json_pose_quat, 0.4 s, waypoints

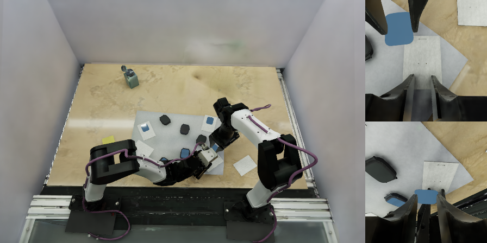R 248 -168 72, 1 1 -100, -73 -68 -2, 31. L 187 -133 23, 54 -70 -46, -79 -61 0, 24. Camera -156 -34 966, 50 1 -86, 6 -100 2
{"right": {"position": [0.248, -0.168, 0.072], "rotation": [0.007, -0.917, 0.400, -0.004], "gripper": 0.031}, "left": {"position": [0.187, -0.133, 0.023], "rotation": [0.229, 0.768, -0.378, 0.464], "gripper": 0.024}}

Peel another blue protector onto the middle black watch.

{"right": {"position": [0.276, -0.141, 0.088], "rotation": [0.015, -0.963, 0.269, 0.018], "gripper": 0.028}, "left": {"position": [0.202, -0.134, 0.067], "rotation": [0.218, 0.777, -0.347, 0.477], "gripper": 0.064}}
